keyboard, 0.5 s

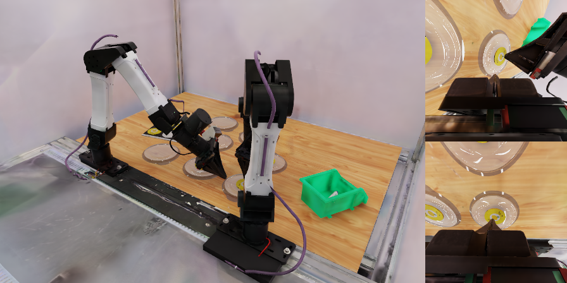R 109 576 824, 8 98 17, 80 4 -60, 0. L 32 568 814, 75 66 0, 65 -73 -23, 0. Camera 621, 0 49 87, 100 0 0

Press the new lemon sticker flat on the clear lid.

L> d11 f2 s1 l2
